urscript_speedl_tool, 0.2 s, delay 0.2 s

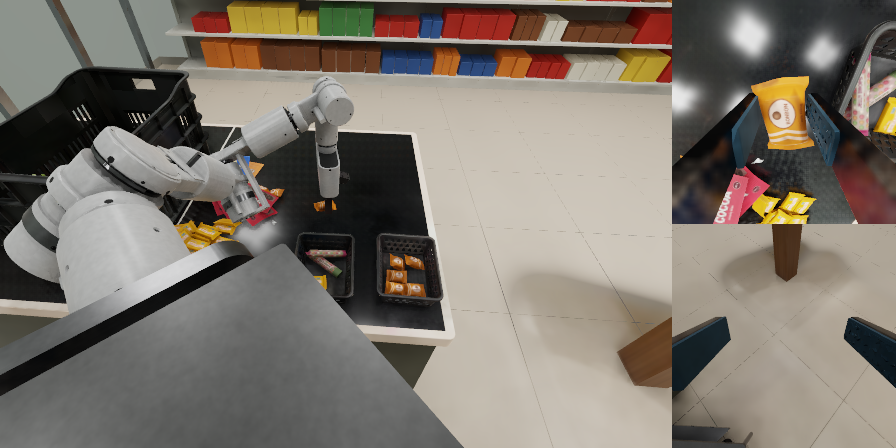R 658 775 -64, 56 68 47, 64 0 -76, 94. L -23 603 658, -1 100 -1, 11 -1 -99, 35. Base. Head 52 46. Camera 711, 0 72 69, 100 0 0

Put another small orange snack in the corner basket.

speedl(in_tool([0.000, 0.000, 0.000, 0.00, 0.00, 0.00]), a=5) # right
rq_move(0) # right
speedl(in_tool([0.216, 0.186, 0.000, 0.01, -0.01, 0.26]), a=5) # left
rq_move(255) # left
set_base([0.000, 0.000, 0.00])
set_head([0.00, 0.00])
